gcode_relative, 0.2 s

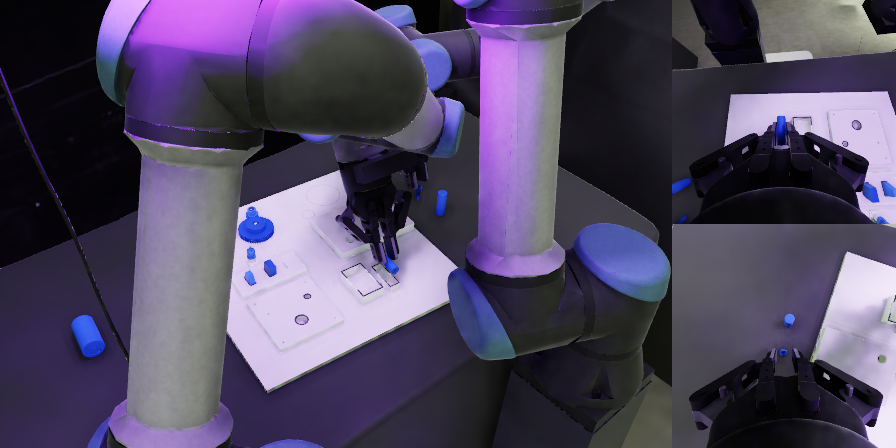R 444 -348 54, -25 -6 -97, -21 98 0, 25. L 320 -157 71, -47 6 -88, 14 99 0, 13. Camera -272 427 835, 59 -48 -65, -63 -77 0

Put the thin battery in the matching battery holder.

T1 G91 G1 X0.0 Y0.0 Z0.0 A0.0 B0.0 C0.0 S25.4
T2 G91 G1 X0.0 Y0.0 Z-3.3 A0.0 B0.0 C0.0 S0.0
